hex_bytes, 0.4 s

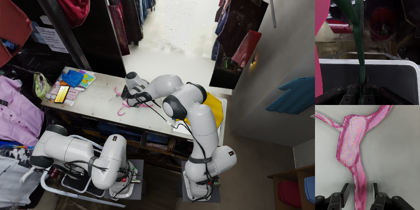R -170 1173 683, 0 100 0, 19 0 98, 46. L -727 1469 311, -32 94 11, 30 -1 95, 7. Camera 1184, -1 87 50, 100 1 0

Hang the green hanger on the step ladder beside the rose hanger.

80A80D8148008008008607F3804833800800800F67
